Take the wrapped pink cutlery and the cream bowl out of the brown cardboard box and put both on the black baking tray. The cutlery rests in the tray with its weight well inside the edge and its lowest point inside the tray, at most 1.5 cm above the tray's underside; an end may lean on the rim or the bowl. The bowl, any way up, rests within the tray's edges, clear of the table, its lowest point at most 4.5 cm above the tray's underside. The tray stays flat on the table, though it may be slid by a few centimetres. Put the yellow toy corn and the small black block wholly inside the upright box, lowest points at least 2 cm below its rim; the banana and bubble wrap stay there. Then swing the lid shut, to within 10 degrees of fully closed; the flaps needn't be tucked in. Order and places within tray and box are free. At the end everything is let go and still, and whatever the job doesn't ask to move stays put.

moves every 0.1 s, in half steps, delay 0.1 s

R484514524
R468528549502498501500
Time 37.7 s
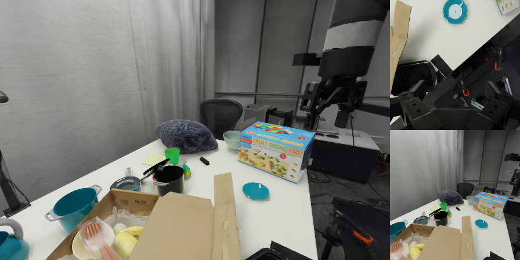C519 R571532333499600499595502530085

R442552587502494501500
R422570616504492501500
R407584639504488501500
R399594653506486500500
R394598660506484500490
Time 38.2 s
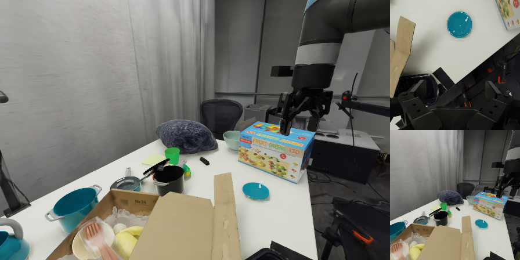C519 R562539347498600501594502533085

R392600661508484500490
R391602663508482502483
R391602663508482502484
R391604663508482502486
R391604663508482502486
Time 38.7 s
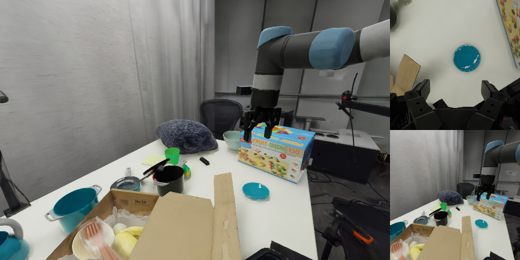C519 R546553371497600505591501541071

R391606665508482502486
R391606665508482502486
R391606665508484502489
R391606663506486502489
R394604660506490502500
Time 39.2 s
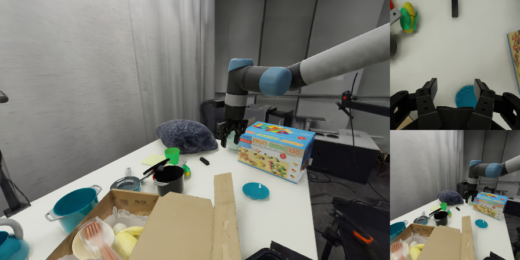C519 R529568396495599509587500549054

R398602657504492501500
R413590634
R427578614
R451556579
R470538549
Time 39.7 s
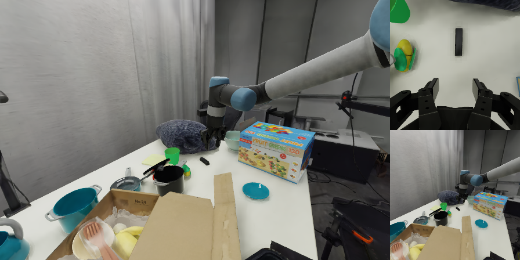C519 R516581417493599511585500552050

R485524527
R494514513
R498510506
R499506502
R502504499
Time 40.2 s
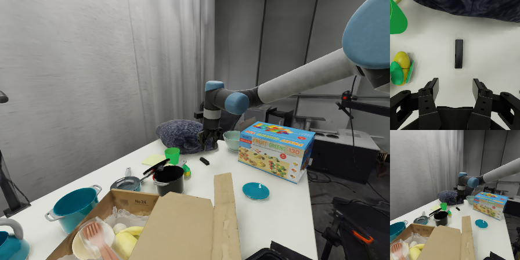C519 R512585423493599511585500553050

hold
hold
hold
hold
hold
hold
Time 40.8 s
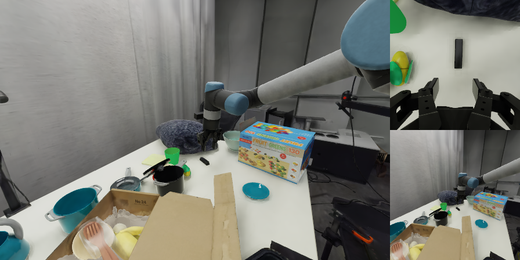C519 R512586423494599510585500553050

R500496500
R498496499
R498496501
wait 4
R490520520488500492495
R481542536474500484495
R472572556458502474489
R466594569447502467489
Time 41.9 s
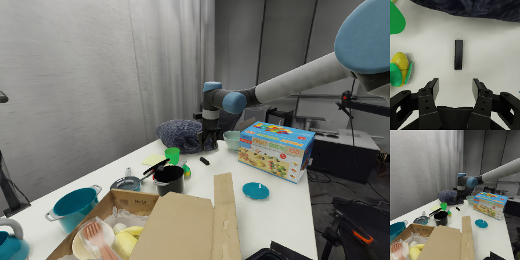C519 R511587425496600506585500553047

R472600563449502470491
R478598550454502473491
R489592530468500482500
R495586515479500487500
R500566506488500492500
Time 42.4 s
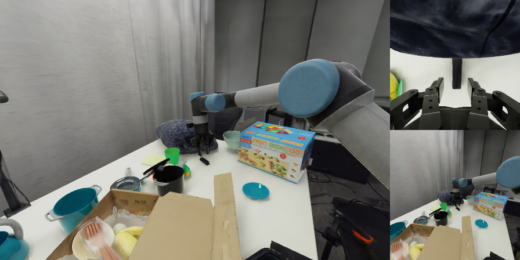C519 R506599433510598483585500552036

R501548502493500496500
R502532501496500499464
R502522501498500499464
R502516499498500499464
R502514499
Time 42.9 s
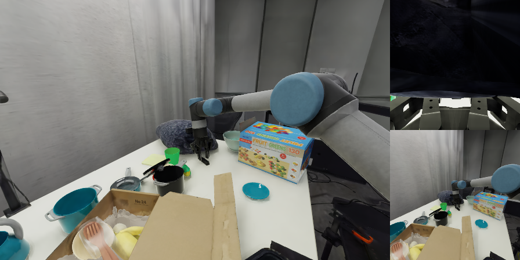C519 R506605434512597480585500552027

R504514499498500499480
R504510499498500499484
R502510499498500499484
R502510499498500499484
R502510499
R502510499
R502510499
R502510499
R502510499
R502510499
R502510499
R502510499
R502510499
R503510497
R503510497
R502510499
R506480494
R509450490
R506428479
R502412471500502500490
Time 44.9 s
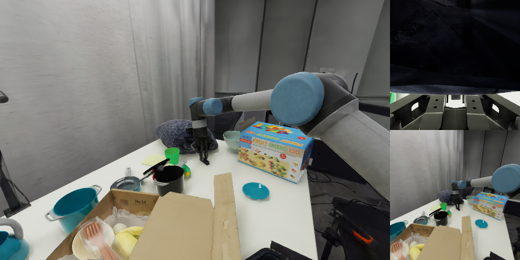C519 R507603434513597479585500552017

R487410441504504501490
R470414413504506501490
R450420376506508502490
R436424348505508504490
R427424329507510504490
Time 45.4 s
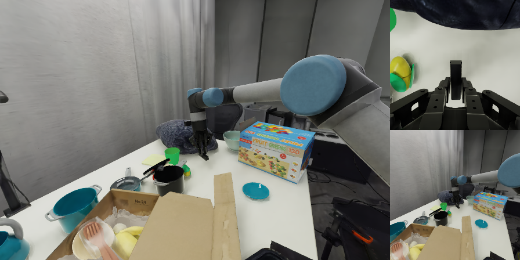C519 R504592424512597480587500550017

R422422317509510505490
R420426312509512505490
R416432309511512505490
R412438308511514505490
R406444308511514505490
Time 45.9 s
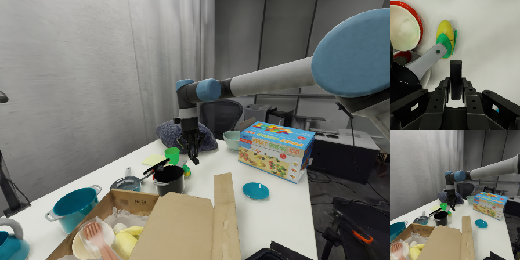C519 R492582398509598483589499545017

R399448310509514505490
R392450314509514505490
R384454318509514505490
R377456322509512505490
R371458327509512505490
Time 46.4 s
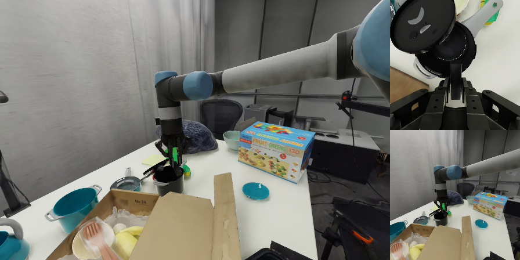C519 R477575370506599487592499538017

R366462329509510505490
R367470334505508504490
R370476339503506503490
R388482361
R405488381
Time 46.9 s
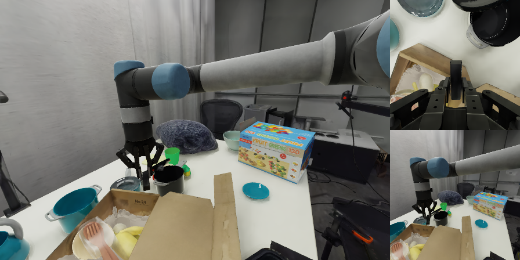C519 R459570348504600491594500534016

R435492417
R458496445
R478498468
R489498482
R495500490
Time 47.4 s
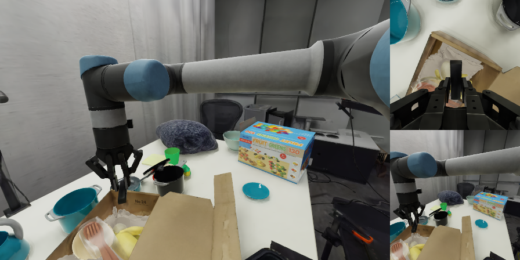C519 R448568334503600491595500533016

R496500493
R497500495
hold
hold
hold
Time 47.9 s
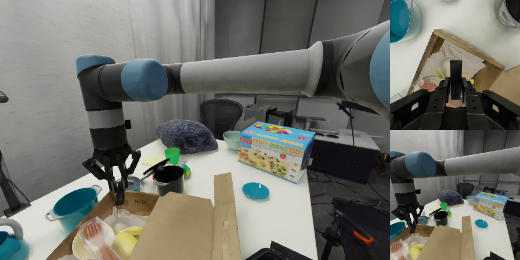C519 R447568333503600491595500533016

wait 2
R500536500500502500490
R498570499498506499490
R497600497498508499490
R497618497498508499490
R499620498499506498490
R499616498
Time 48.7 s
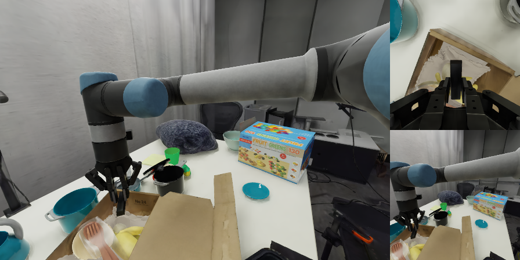C519 R446578332503600490595500530016

R501586498
R501558498
R502534501500500500515
R502520501500500500515
R502512501500500500515
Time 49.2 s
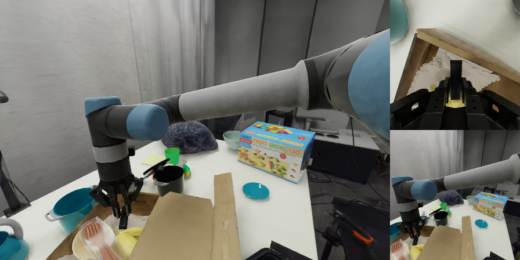C519 R446589332503599490596500529016

R502510499500500500515
R502508499500500500507
R502506501
hold
hold
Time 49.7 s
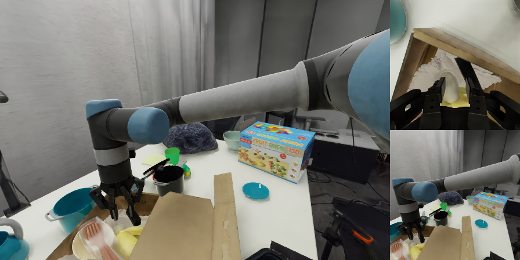C519 R446591332503599490596500529031

hold
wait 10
R500464500
R499434502
R499410498502494501500
R499394496504490501500
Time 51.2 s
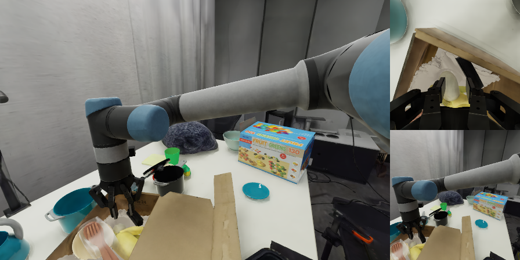C519 R446588332503599490596500529031

R493404475513464506500
R489416453522442511500
R482432423531414520515
R475444398538394526515
R474454387532402525517
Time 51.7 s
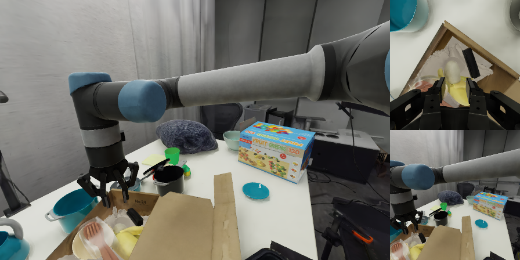C519 R445576328500600498587501549031

R473462383526418523516
R482472409518444516500
R488482436510466509500
R495488463507482504500
R498494479503492503500
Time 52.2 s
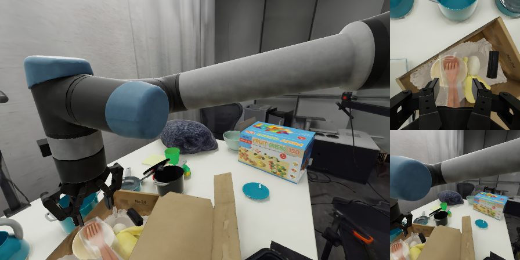C519 R442571314489599509562500578048

R500496487
R500496492
R502498494
hold
hold
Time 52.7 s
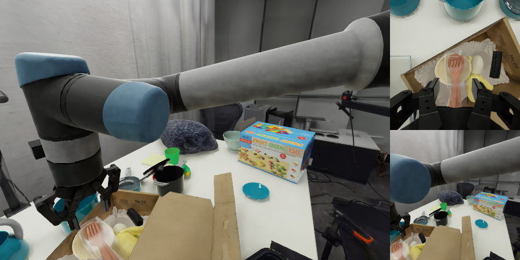C519 R441570312487599509560500580048

hold
hold
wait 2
R492528506490500486500
R486554510479500473500
R484580512473500465500
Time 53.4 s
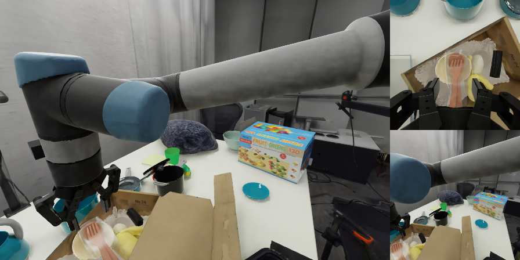C519 R441571312489599508560500580048

R484596512471500460500
R489598509476500468500
R492596506484502478500
R496572505491502487500
R497552503495500494500
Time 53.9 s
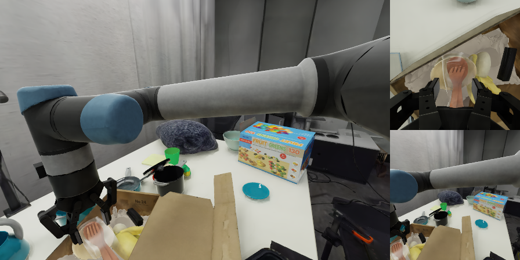C519 R439583313505600496560500580048

R499532504497500497460
R499520504499500498460
R499514504499500498460
R499512502
R499510502500500500467
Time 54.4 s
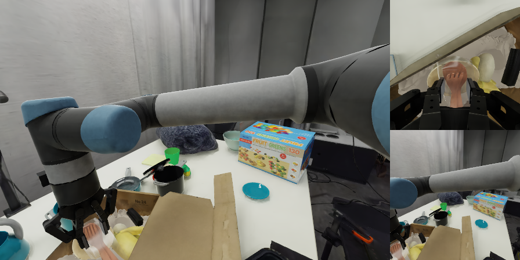C519 R439587313507600495560500580032

R499506502500500500469
R499504502500500500469
R501504502500500500469
R502502501
hold
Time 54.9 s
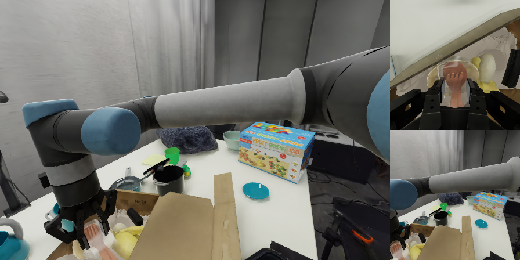C519 R439588313507600495560500580031

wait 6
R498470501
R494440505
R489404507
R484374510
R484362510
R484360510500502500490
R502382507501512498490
